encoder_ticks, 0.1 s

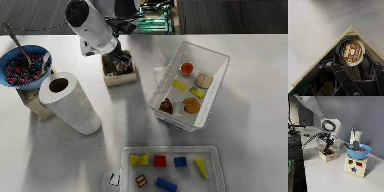R joints -20 2 16 -137 11 119 21, 404 6 51, -32 21 -92, 54 84 0, 44. Camera 918 110 670, -48 -2 -88, -1 100 -1
1815,2075,2226,495,2175,3405,2292,44

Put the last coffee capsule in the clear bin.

1815,2074,2226,494,2175,3405,2292,4
